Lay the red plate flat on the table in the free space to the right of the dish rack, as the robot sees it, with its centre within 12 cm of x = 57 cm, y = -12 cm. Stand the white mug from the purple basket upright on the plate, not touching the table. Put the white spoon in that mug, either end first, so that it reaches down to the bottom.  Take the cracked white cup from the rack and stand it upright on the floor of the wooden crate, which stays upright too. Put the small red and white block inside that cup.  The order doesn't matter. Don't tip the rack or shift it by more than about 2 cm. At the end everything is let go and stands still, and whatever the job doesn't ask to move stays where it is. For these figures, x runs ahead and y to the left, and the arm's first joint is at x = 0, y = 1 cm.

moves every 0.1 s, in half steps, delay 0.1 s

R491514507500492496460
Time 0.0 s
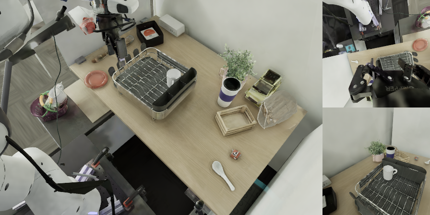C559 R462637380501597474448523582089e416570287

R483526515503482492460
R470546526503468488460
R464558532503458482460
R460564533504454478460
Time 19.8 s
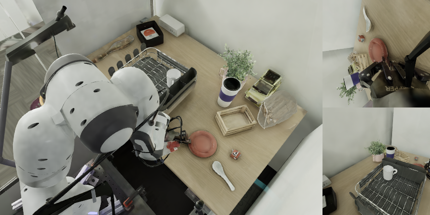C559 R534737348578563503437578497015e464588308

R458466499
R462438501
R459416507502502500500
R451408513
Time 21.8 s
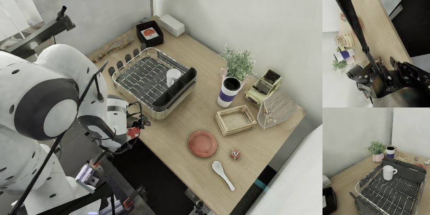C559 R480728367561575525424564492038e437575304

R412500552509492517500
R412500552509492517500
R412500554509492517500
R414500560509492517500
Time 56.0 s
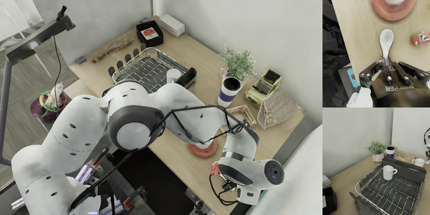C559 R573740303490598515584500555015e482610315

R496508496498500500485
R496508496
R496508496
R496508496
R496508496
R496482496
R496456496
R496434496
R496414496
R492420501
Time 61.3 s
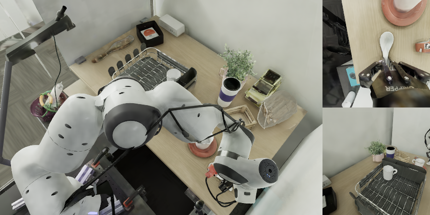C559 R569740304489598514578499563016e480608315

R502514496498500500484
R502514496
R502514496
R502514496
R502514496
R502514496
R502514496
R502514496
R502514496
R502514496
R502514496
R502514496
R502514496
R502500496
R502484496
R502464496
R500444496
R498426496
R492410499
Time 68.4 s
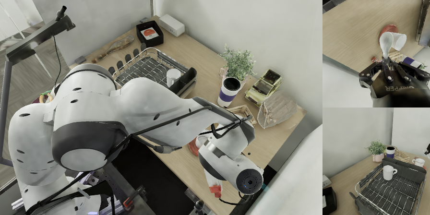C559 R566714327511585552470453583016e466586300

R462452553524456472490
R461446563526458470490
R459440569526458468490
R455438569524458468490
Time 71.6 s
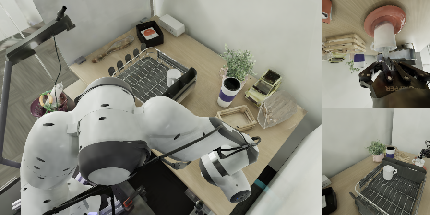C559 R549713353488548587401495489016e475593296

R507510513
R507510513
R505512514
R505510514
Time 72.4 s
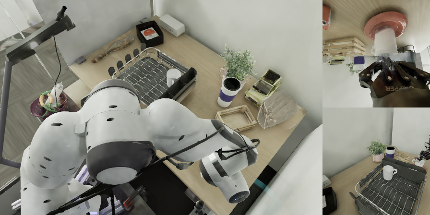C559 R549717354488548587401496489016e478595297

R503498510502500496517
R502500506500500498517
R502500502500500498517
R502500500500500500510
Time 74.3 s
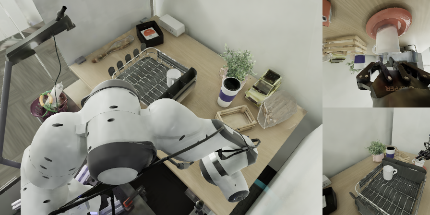C559 R551716355490547588401498489033e478595297

R495426460494488498500
R488412493488478493500
R484408523485468491500
R479414549483464491500
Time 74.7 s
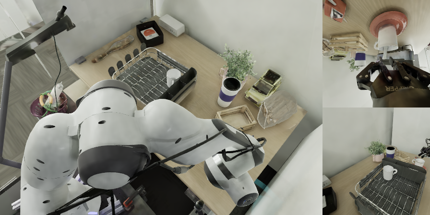C559 R552709350486551585401501484033e475593295

R476422562481462491500
R469438570482464493500
R467452572482468493500
R463464572484472495500
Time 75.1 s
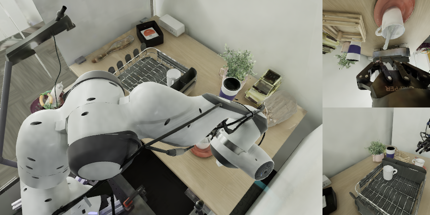C559 R551699360475559577406505466033e471589298

R461472571486474495500
R463480570484476493500
R465484566483474491500
R465490568481472487500
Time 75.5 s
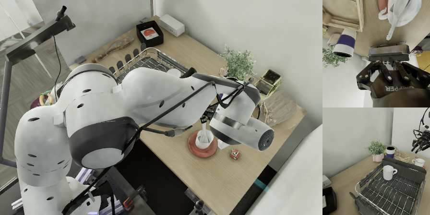C559 R546695373467564569412506453033e468589302

R467492570479470485500
R469498574479470483500
R471500574479470483500
R473506576479472485500
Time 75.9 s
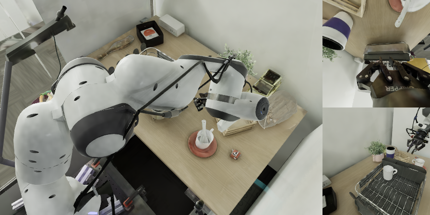C559 R540693384462572558422508439033e466589307

R475510574479474485500
R475512574479474485500
R477514575481474485500
R477514577481476485500
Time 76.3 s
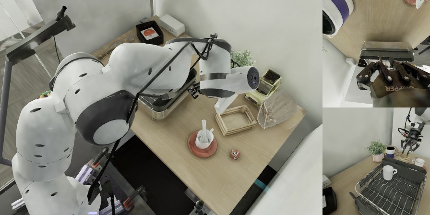C559 R534693397460579546432508427033e465591313

R479514577483478485500
R478514579483478487500
R478514579483478487500
R478514579483478487500e509542547
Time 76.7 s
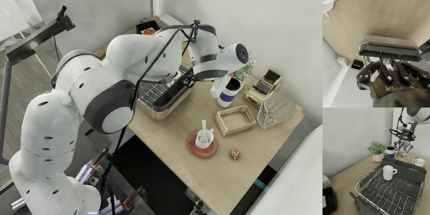C559 R528695410461585534444507418033e464595321

R477512577483478487500e509546547
R477512577483478487500
R477510575483478489500
R484508551486484493500
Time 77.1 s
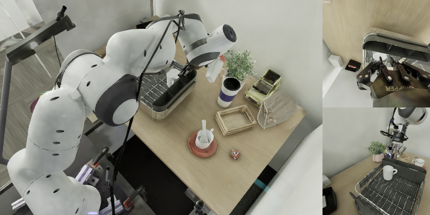C559 R524696421463589526453506412033e464600326

R487508545486486493500
R490506535486488495500
R490504533486488495500
R490502531488490495500
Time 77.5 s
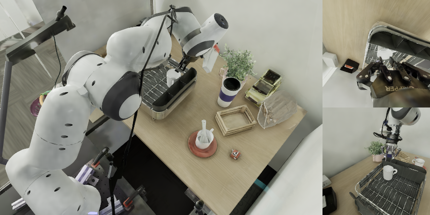C559 R521697429465592520460504408033e464605332

R492502528488490495500
R492502522490492495500
R495502516490494497500
R493502514490494497500
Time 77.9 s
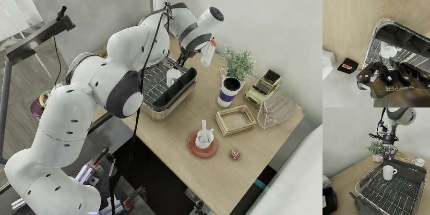C559 R519698435466593516465503406033e464610336

R493502512490494497500
R493500514490494497500
R493500510490496497500
R496500504492498497500
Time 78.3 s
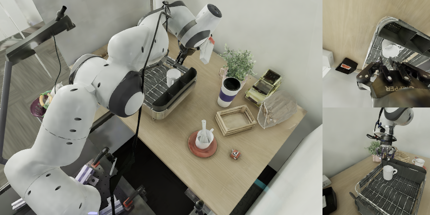C559 R518698437467593513467502406033e465613337

R498500498492498497500
R498498494492498499500
R498498494494500500500
R498498494494500500500
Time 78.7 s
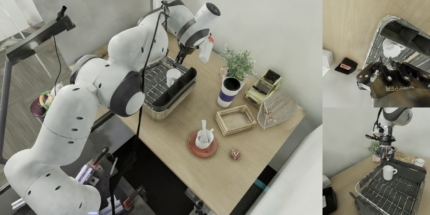C559 R518698438467594513468502405033e465614338

R498498494
R498498496
hold
hold
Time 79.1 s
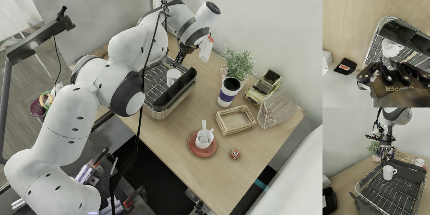C559 R518698437467594511468500405033e465614338

hold
hold
hold
hold
hold
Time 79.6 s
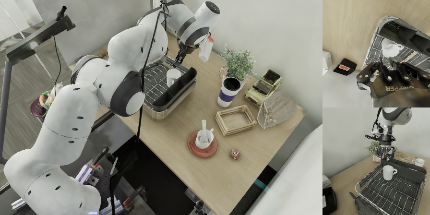C559 R518698437468594510468499405033e465615339

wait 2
R502522502
R502544504
R504558504
R505564508
R509558513
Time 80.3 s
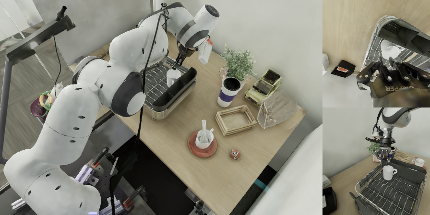C559 R517703436467594509468497405033e465616339

R509548515
R509534517506498496500
R509526517506498496500
R509520515506498496500
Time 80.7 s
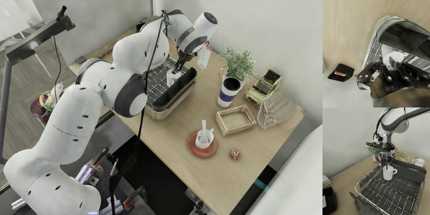C559 R517710436466594508467496406033e466620341

R509518515506498496500
R509516513506498496500
R509516513506498496500
R509516513506498498500
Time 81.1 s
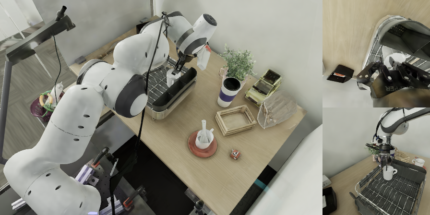C559 R517712437467594508467496406033e466621341

R509516511508498499500
R509514511508498499500
R507510511508498497500
R507506511508498499500
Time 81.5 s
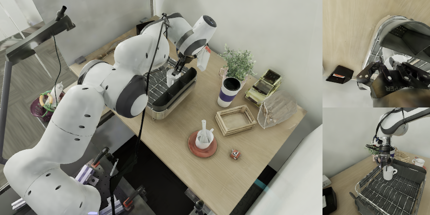C559 R518714437467594508467496406033e466622341

R507504511506498498500
R505504510506498498467
R505504510506498498467
R505504508506500498470
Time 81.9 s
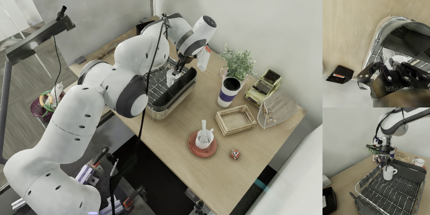C559 R518714437467594508468497405025e466622342

R502502506504500500479
R498502504504500500488
R496500502502500502494
R496500502502500502495
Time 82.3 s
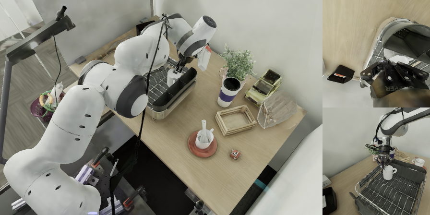C559 R519714438468594509468499405006e466622342

R496502500502502502495
hold
R496502500
R496502498
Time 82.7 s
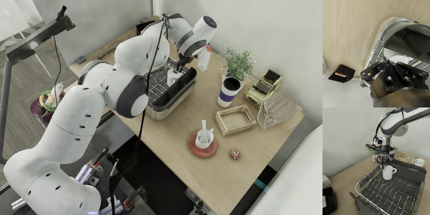C559 R519714438468594510468499405005e466622341

R496502498
R496476498
R496448498
R496414498
R496380496
R495360492
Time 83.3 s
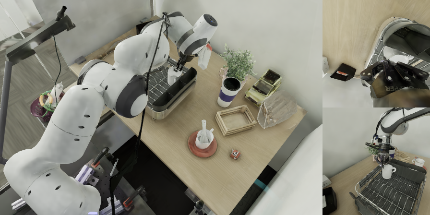C559 R519709439468594512468501405005e466620341

R493350489
R495370488494502502495
R497392486494502502495
R499430486492502501495
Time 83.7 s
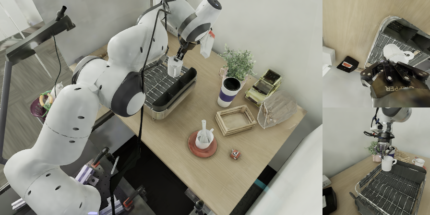C559 R519690440468594514469503405005e465615339

R499458484492502501495
R501476486490502501495
R501484486490502501495
R501484486492504501495
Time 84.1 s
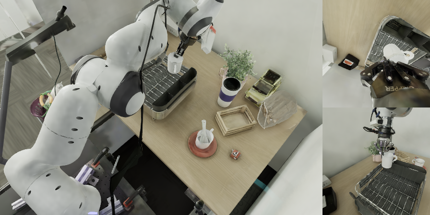C559 R518687440467594513469503405005e465614338

R503484488492504499495
R505486490492502499495
R507490492494500498495
R506494498
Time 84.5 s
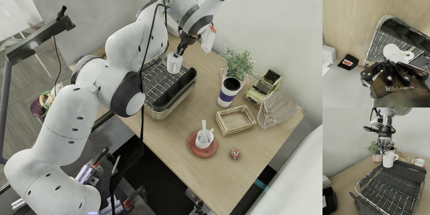C559 R518685438467594511468500405005e465614338

R504500500
R502504500
hold
hold
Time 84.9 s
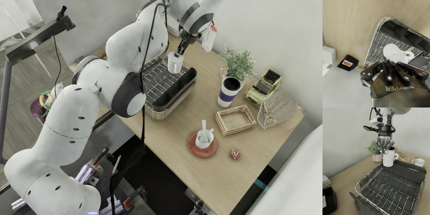C559 R519685438467594510468499405005e465615339

hold
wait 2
R517498483500510500495
R535498464498518502495
R552498445498528502495
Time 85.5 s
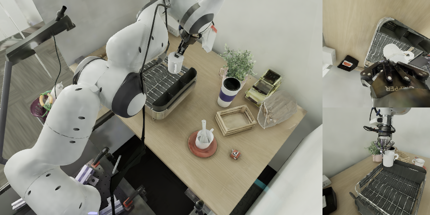C559 R520685437468594510465498406005e466615338

R561498434500532504495
R561496430500536504495
R557494432502538506495
R553496434502538506495
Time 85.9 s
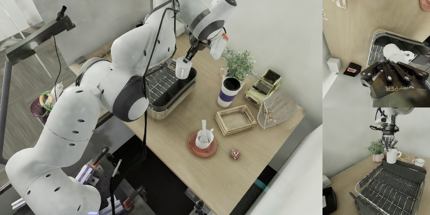C559 R530686429469594511454496412005e469614335

R551498435504540506495
R550500437504540504495
R552502439504540504495
R552502439504540504495
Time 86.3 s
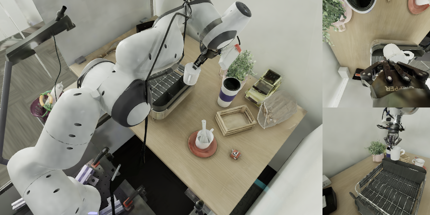C559 R541686419470594515439494421005e471611330

R552504439504540504495
R554506442504540504495
R556508442504540504495
R558510444504542504495
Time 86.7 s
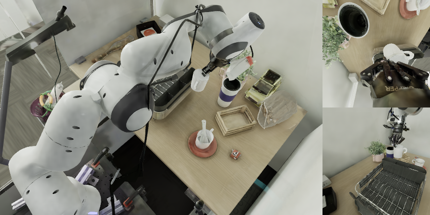C559 R551688410473594519426492434005e473610327

R560512446504542504495
R562516448504542502495
R566518450506544500495
R567524455506546500495e514488471
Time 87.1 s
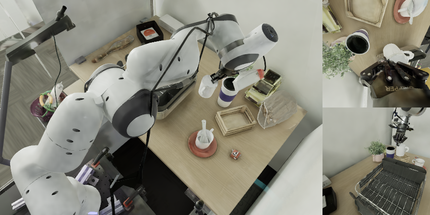C559 R561689401476594523415490449005e476609324

R569528455506546498495e514490471
R569530455508546499495
R569532457508546499495
R569532461508546499495
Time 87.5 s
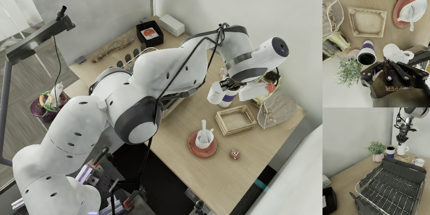C559 R572692393482595527406492468005e479610320

R569534463508548499495
R571536463506548496495
R575538459506548496495
R575538459506546496495
